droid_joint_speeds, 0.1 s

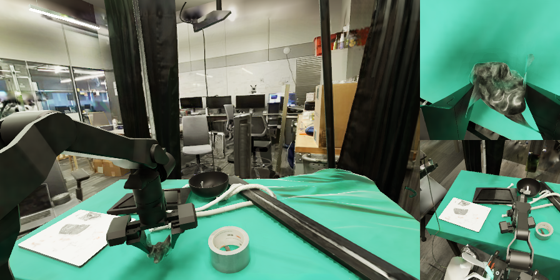R joints 19 88 64 -59 0 -21, 274 98 62, 12 5 -99, 65 -76 4, 47. Camera 5 -205 397, 85 48 -21, 48 -88 -5

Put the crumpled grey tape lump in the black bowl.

[0.00, 0.00, -0.01, 0.01, 0.00, 0.00, 0.55]
